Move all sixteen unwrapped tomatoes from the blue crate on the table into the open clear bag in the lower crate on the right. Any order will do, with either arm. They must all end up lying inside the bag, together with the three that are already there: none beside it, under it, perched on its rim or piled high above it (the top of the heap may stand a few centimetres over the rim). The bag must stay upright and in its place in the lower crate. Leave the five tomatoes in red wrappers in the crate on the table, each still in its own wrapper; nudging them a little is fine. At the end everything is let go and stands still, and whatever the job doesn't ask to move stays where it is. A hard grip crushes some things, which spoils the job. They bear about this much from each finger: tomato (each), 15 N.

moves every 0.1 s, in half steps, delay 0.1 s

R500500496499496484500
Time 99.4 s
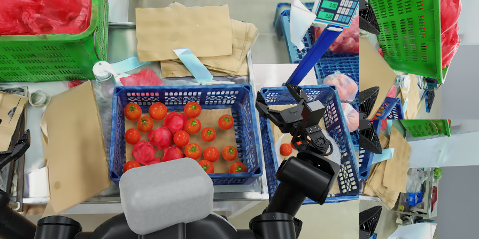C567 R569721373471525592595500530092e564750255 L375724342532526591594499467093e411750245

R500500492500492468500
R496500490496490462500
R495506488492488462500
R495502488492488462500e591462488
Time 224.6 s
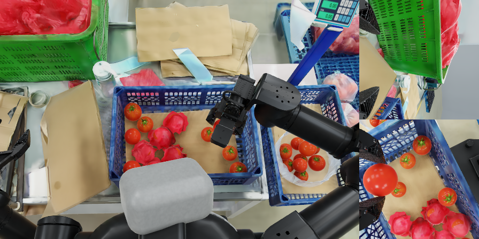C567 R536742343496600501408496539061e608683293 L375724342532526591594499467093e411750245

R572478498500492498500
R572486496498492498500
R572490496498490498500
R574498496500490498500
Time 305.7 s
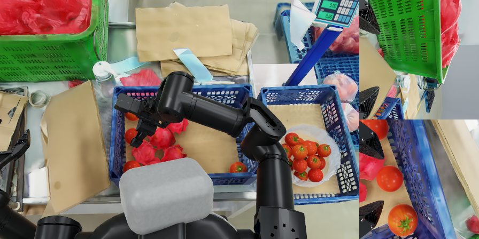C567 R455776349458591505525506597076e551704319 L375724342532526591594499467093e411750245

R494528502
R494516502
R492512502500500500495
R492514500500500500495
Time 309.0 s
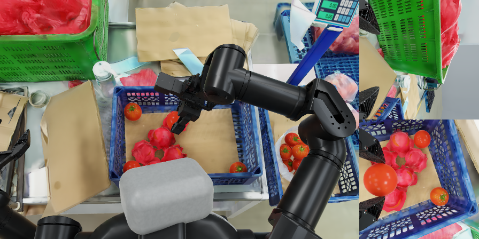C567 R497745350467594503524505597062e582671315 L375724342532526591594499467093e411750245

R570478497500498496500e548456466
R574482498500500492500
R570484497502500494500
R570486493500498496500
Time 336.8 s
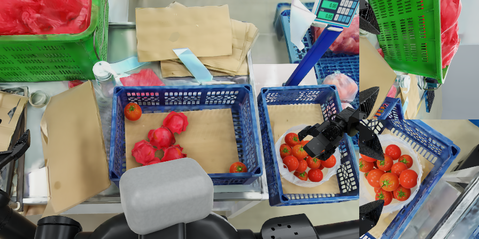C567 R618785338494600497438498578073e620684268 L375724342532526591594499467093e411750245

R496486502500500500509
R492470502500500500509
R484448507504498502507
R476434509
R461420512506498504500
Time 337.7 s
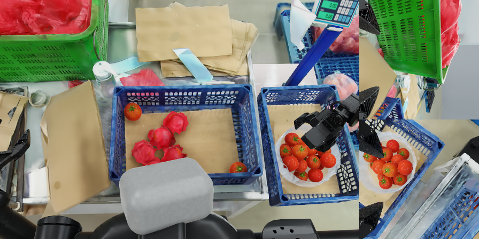C567 R603760342490599503437491577082e622678261 L375724342532526591594499467093e411750245

R431456513506496504500
R435468511506496504500
R435472513506496504500
R431476511506496504500
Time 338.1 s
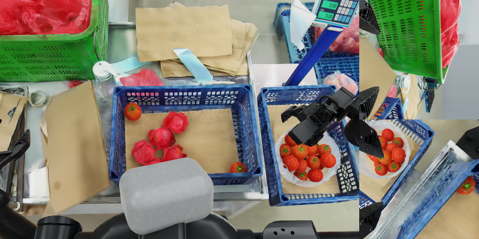C567 R589752344487599507436486576082e622677261 L375724342532526591594499467093e411750245

R431480513506496504500
R429484513506496504500
R427486512506496504500
R425490510506496504500
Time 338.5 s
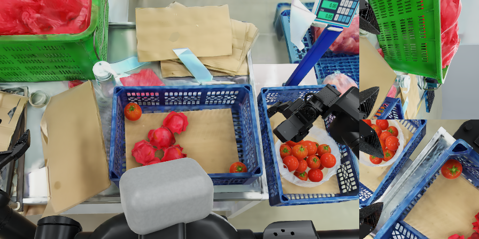C567 R576749346484598510435482574082e621678263 L375724342532526591594499467093e411750245

R425492512508496504500
R427494512508494504500
R429494511506494502500
R427496512506496502500
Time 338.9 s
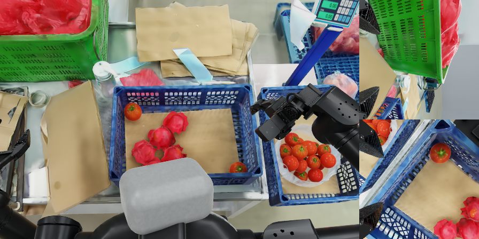C567 R562747349481597514435477572082e620679268 L375724342532526591594499467093e411750245

R425498512508496504500
R427500510508496504500e488526531
R427502510506496504500e486530535
R425508508506496504500
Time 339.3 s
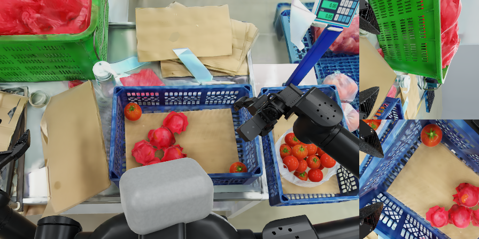C567 R548747352478596519434471570082e618682274 L375724342532526591594499467093e411750245

R427508508506496504500
R425506508506496504500
R427508508506496504500
R425510508506494504500
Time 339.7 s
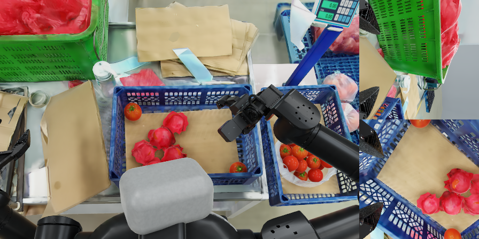C567 R534747354475594523434466567082e614687282 L375724342532526591594499467093e411750245

R427512508506496502500
R427514508506496502500
R426514506504496504500
R427514508504496504500
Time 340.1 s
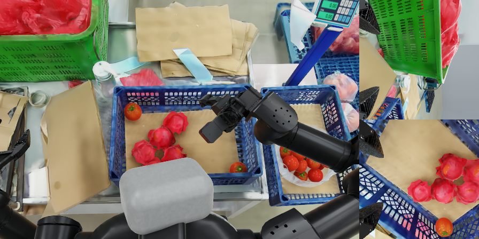C567 R520749357473592527434462564082e608692291 L375724342532526591594499467093e411750245

R429514509506496504500e460540538
R431516511506498504500e458540536
R429516509504498504500
R429516511504498502500
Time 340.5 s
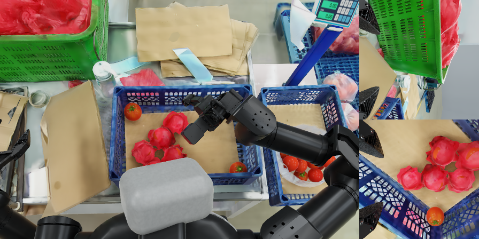C567 R506751359470590530434457562082e600698298 L375724342532526591594499467093e411750245

R429518511504498502500
R429518511506496502500
R431518513506496502500
R431518513504498502500
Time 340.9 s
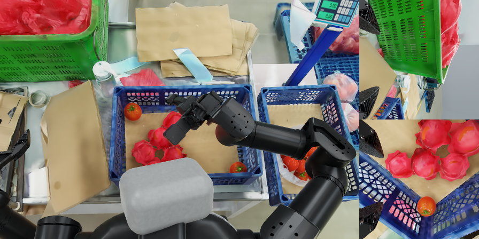C567 R492754362468589533434454559082e590702305 L375724342532526591594499467093e411750245

R431518513504498502500
R431520513506498502500e445530519
R433522513506498502500e445530517
R433528509
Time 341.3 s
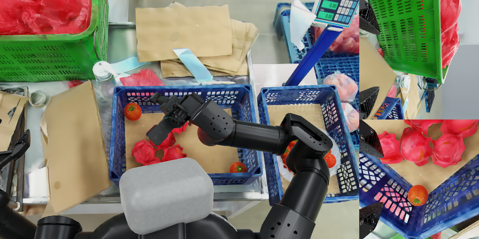C567 R478757364465587536434450556082e580706310 L375724342532526591594499467093e411750245

R437526511504500502500
R462518508
R468520504
R466518508
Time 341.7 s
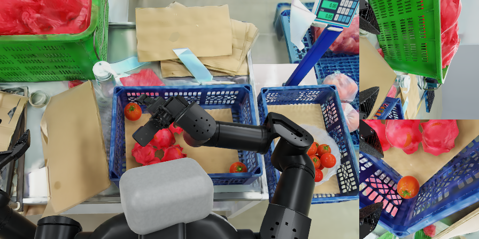C567 R469760367465586538435448555082e571709313 L375724342532526591594499467093e411750245

R464518504502498500500
R474514505
R480514503
R482514503
